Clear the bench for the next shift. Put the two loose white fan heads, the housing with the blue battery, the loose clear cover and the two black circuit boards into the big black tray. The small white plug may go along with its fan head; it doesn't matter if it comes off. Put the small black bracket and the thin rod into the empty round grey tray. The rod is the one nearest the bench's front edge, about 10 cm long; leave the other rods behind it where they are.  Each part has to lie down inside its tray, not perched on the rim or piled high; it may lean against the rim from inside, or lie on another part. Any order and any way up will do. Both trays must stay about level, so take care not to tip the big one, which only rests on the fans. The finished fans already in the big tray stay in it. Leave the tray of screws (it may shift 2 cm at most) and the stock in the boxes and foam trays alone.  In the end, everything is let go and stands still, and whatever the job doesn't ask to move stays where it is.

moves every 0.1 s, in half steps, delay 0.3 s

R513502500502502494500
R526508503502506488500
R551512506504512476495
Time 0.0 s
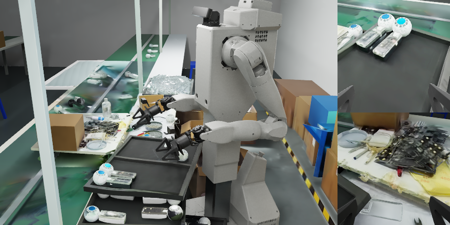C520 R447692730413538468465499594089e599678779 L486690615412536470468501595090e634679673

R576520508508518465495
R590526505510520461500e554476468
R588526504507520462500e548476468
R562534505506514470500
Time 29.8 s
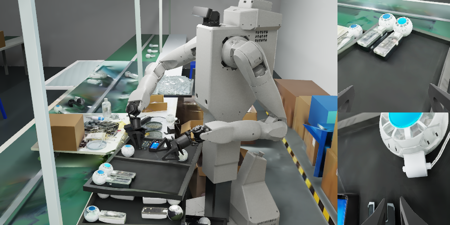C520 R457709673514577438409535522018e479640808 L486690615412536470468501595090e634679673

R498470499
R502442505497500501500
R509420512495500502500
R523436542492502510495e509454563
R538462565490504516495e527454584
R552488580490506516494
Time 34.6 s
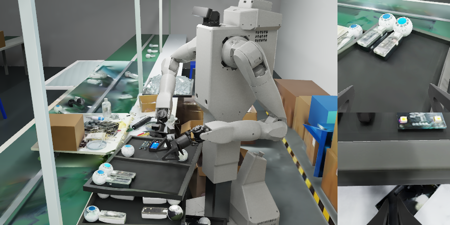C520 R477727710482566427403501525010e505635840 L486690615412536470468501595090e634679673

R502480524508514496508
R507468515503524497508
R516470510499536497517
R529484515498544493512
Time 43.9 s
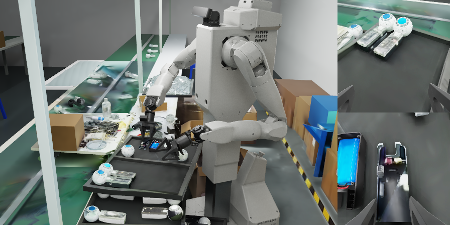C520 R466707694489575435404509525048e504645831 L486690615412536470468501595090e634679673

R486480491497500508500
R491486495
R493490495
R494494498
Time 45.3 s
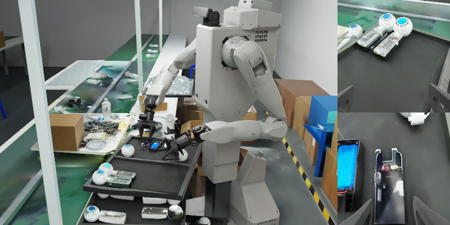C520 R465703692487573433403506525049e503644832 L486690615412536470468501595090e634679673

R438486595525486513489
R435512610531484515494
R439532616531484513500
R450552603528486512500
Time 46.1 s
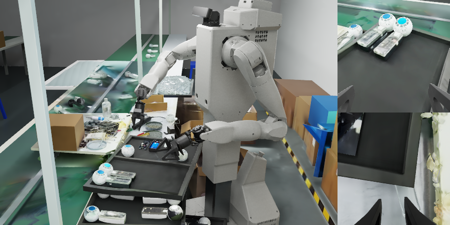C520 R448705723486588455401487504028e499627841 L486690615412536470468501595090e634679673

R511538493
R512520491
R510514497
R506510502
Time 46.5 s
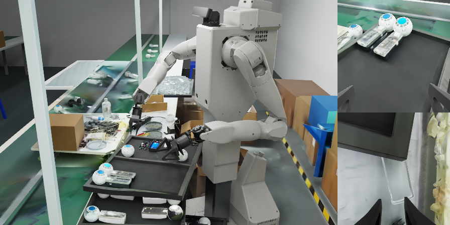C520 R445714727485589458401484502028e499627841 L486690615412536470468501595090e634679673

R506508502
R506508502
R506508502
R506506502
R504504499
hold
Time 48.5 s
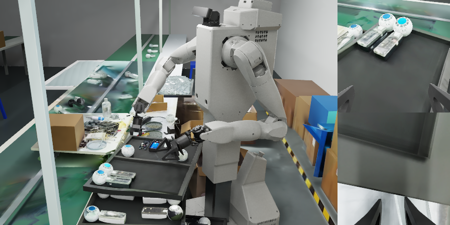C520 R446727721487590458401486500028e497636834 L486690615412536470468501595090e634679673

R499512496
R497512497
R497510497
R499510497499498502472
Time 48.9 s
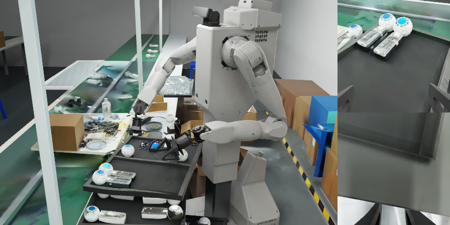C520 R446728720488590458401486500028e497637833 L486690615412536470468501595090e634679673

R499510497499500502472
R498506499501500504485
R501504503
R503504503
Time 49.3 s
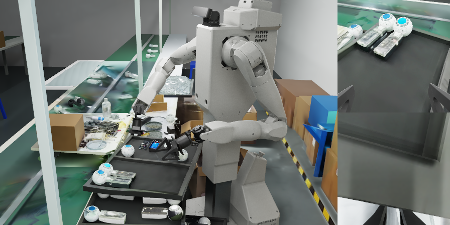C520 R446728720488590457401486499002e497637833 L486690615412536470468501595090e634679673

R503504503
R503504503
R503504503
R503504503
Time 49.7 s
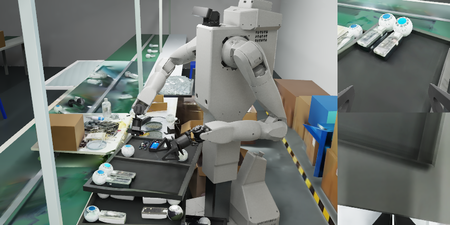C520 R445728720487589457401485499002e497636833 L486690615412536470468501595090e634679673

R503504503
R503502503
R504504501
R504504501
R504502501
R503494503
R502484505
R512468515
R518454521
R529454555
R536462577
R542456585
R542446579
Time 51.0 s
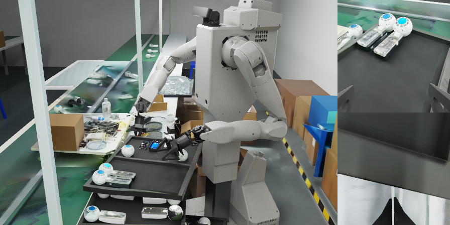C520 R451723723488590457401486498002e500631838 L486690615412536470468501595090e634679673

R523414542
R502388511499504502498
R480386461499508504498
R469396421497512503498
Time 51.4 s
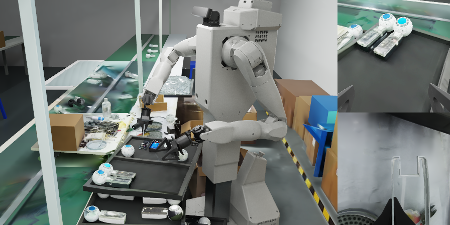C520 R461714738489590458401487499002e505620848 L486690615412536470468501595090e634679673

R479434410495510502498
R491464414493506502498
R493482431497508501498
R491488437498508499498
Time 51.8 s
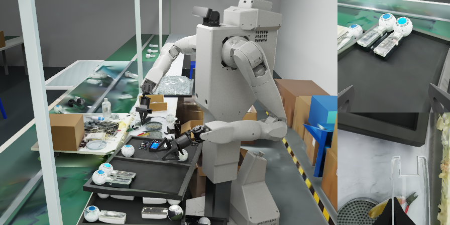C520 R456696729484590460401485506002e503617848 L486690615412536470468501595090e634679673

R487484436496506501498
R482482438497508501498
R481480446497508501498
R482480449497506501498
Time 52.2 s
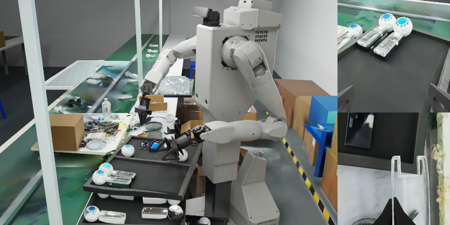C520 R457696718483590461402487511002e498626841 L486690615412536470468501595090e634679673

R475472453
R461464450496506505498
R457462448496508505498e436468460
R462464446498506506498e439470457
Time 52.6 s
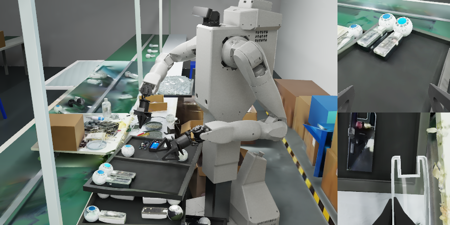C520 R457696710484591462402489514002e492629834 L486690615412536470468501595090e634679673

R477476441497504503498e445482452
R482482438497506503498e452494451
R484498426496508505498
R493516419497508503498
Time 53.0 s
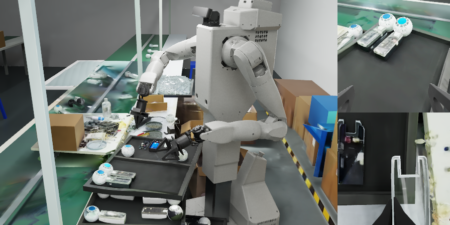C520 R452695704481591463403487520002e484626828 L486690615412536470468501595090e634679673

R504536429
R514544443
R507534469e477494468
R499522485e473476482
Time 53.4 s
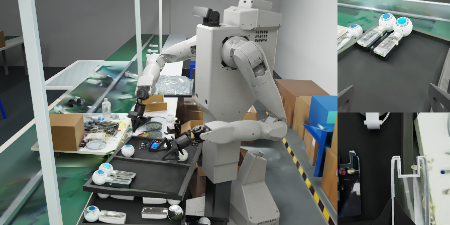C520 R450698691476590463404485525002e478629818 L486690615412536470468501595090e634679673

R496506494
R488492491495502507498
R496494494496502505514
R499496497497500501511e494488500
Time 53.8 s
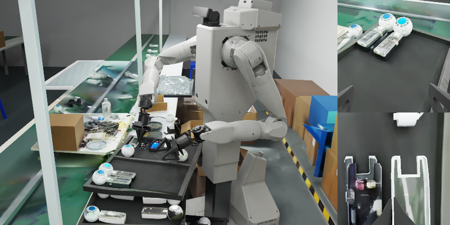C520 R454707688479591464404487524002e475631812 L486690615412536470468501595090e634679673

R501494498498500499508e492486499
R495488496
R486480491
R488484491
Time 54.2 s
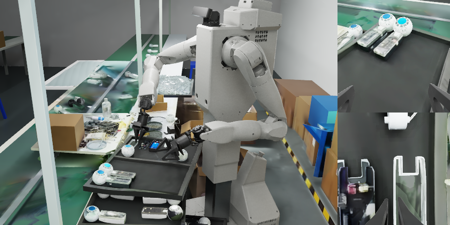C520 R456709689478591464404487524012e475630812 L486690615412536470468501595090e634679673

R495492496
R499496497
hold
hold
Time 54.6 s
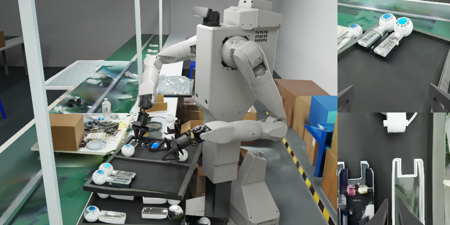C520 R454707688477590463404486525012e474630812 L486690615412536470468501595090e634679673

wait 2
R501488504
R501476509500502500500
R514468539497512501515
R523470572497522501515
R541490600498528499520e550474586
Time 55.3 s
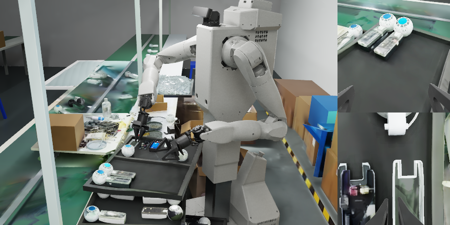C520 R455705687478590462404487525012e475629815 L486690615412536470468501595090e634679673

R552514615499530497513e557472589
R547510611496530499518
R542502607496532499512
R542504609498532499517
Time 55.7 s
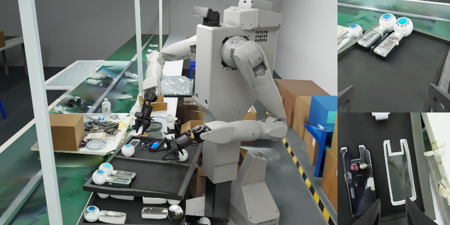C520 R460700702469588464410485542037e482625826 L486690615412536470468501595090e634679673

R546504608496530499512
R548506609496530499517
R545506610498532499512e577456570
R547508611498532499517e575452563
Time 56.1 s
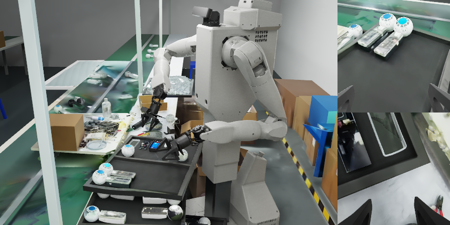C520 R467698720460586468422487561058e494619841 L486690615412536470468501595090e634679673

R552506615496534499511e575440563
R559506619496534499510
R552508627501534498505
R546504619500532500500
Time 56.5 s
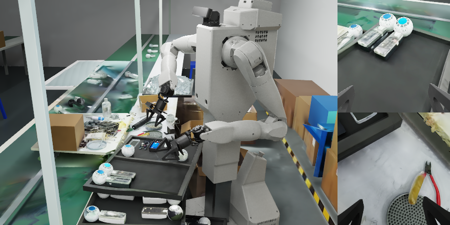C520 R474698738454584473436490577078e506610852 L486690615412536470468501595090e634679673

R546500614497532501500
R549500618497534501500
R552502621498534499500
R553500625498536499500
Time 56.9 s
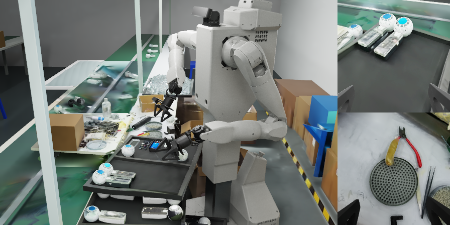C520 R483698760448583482457492590082e518595861 L486690615412536470468501595090e634679673

R553500630496536501500
R555498635496538501500e519398500
R556498639498540499500e505402491
R562500652496546501500e497402486
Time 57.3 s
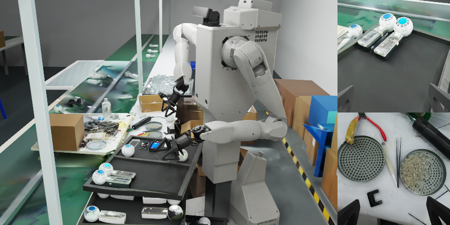C520 R492698783444582492481496598082e527580865 L486690615412536470468501595090e634679673

R582506674494552500500e497400484
R576518672496550499500e493422485
R556526663502542501500e490446488
R535530610502526501500e486482493
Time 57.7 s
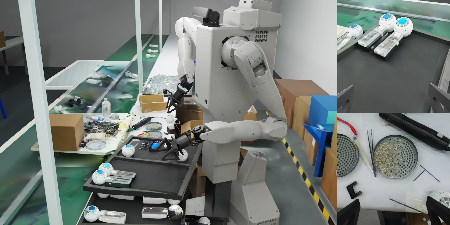C520 R499699797443582499499501600082e530568865 L486690615412536470468501595090e634679673

R514530554503510499500
R502518507
R498508489
R502502494
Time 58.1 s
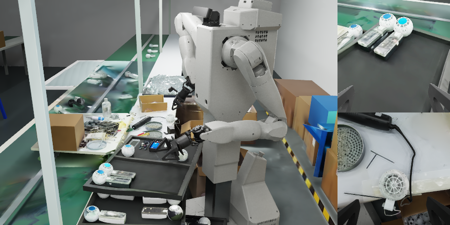C520 R506703822445582513519498598082e529562864 L486690615412536470468501595090e634679673

hold
hold
R498508499
R496516501
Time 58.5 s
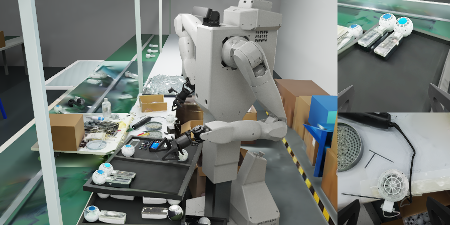C520 R505704820444582511518499598082e528564864 L486690615412536470468501595090e634679673

R490534498
R487548502
R483558500
R482562498
R482558498
R485554495
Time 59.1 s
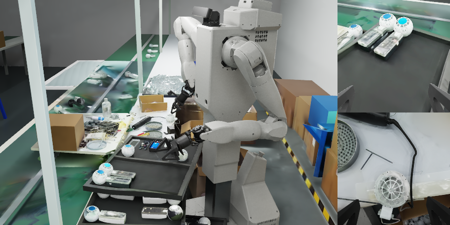C520 R503712821444582511519499598082e527570865 L486690615412536470468501595090e634679673

R489538496
R493528495
R495512496500500500466
R497506497500500500466
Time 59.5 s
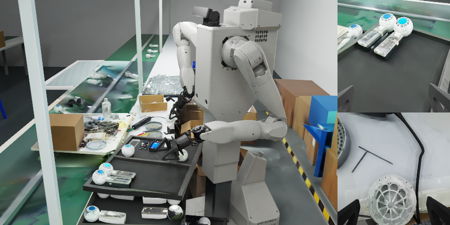C520 R501722821444582511518499598082e526579865 L486690615412536470468501595090e634679673

R497502497500498500479
R498502499500498500488
R498502499500500500488
R498502499500500500488
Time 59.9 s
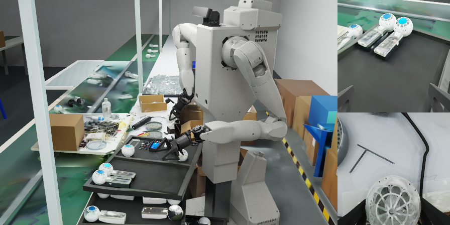C520 R500723821444582511518500598062e526581865 L486690615412536470468501595090e634679673

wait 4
R498490499
R498478499
R495452483500496500490
R491432467500490500490
R479430435501482503490
R474442408501474503490
R471454375497468501490
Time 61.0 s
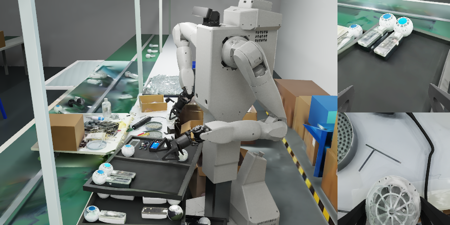C520 R500717816445583508514501599062e526579865 L486690615412536470468501595090e634679673

R473462358496466499490
R471464356496466499490
R471466356496466501490
R471464356497466501490
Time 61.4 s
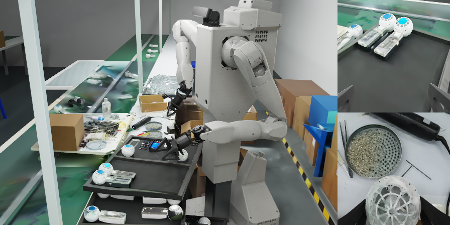C520 R493707796443582498493498600062e525577864 L486690615412536470468501595090e634679673

R469464355497466501490
R469462351496464501490
R468460352496464501490
R471462358496466501490
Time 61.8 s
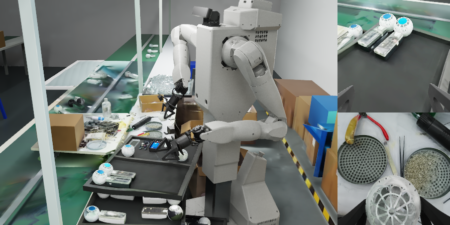C520 R487701769446583484469498595062e521590863 L486690615412536470468501595090e634679673

R471462362496468501490
R475464370496470501490e473608456
R475466376496472501490e475608451
R484474379499470497490e474612442
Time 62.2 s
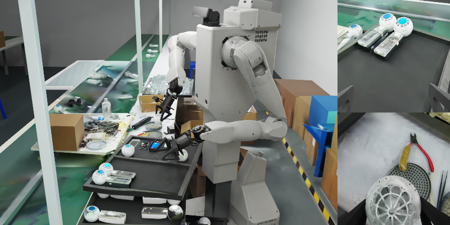C520 R481695742452583471447499585062e515606858 L486690615412536470468501595090e634679673

R493480372501466496490e466616428
R488472362497466497490e456612416
R480466361496466499490e446598408
R474464361496466501490e438584401
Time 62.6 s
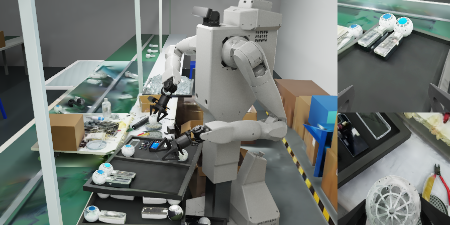C520 R476690724458583464433498574062e509623849 L486690615412536470468501595090e634679673

R472466365496468501490e430568398
R476472372496470501490e430550400
R481478381496470501490e428530406
R479482388497472501490
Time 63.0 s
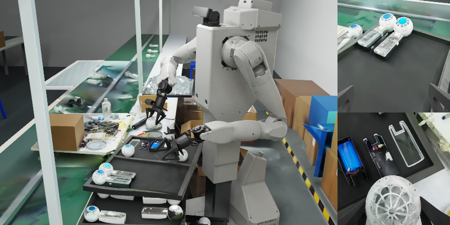C520 R472685701466583455419499559062e500637834 L486690615412536470468501595090e634679673

R472484394497474503490
R473486399497478503490
R479488405497478501490e429478421
R486494416500478500490e428462429
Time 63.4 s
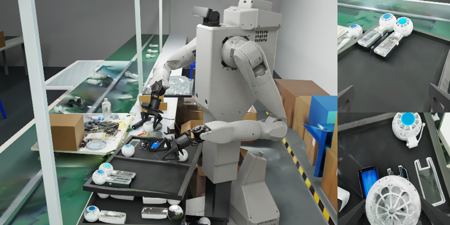C520 R468683680476583449409500542062e488643817 L486690615412536470468501595090e634679673

R479492416497478501490e428454429
R471494415497480503490e433456427
R467502422498482506490e440460430
R485526424497484503490
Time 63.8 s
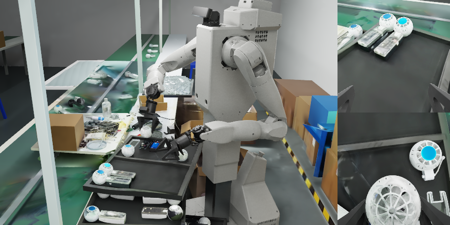C520 R467684666485583446404502529062e477642803 L486690615412536470468501595090e634679673

R495550437497486501490
R509572463498492499490e485496460
R518586485e492498476
R516560497
